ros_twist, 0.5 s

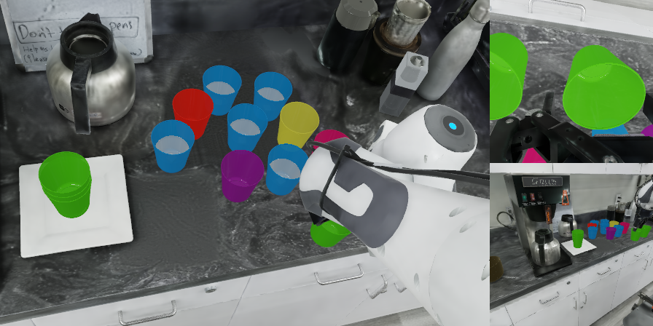R 505 -215 83, 17 2 -98, -14 99 0, 88. Camera 178 164 854, 49 -26 -83, -24 -96 15

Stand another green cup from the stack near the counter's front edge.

twist: {linear: {x: 0.038, y: 0.127, z: 0.052}, angular: {x: 0.00, y: 0.00, z: 0.00}}
gripper: {position: 0.088}
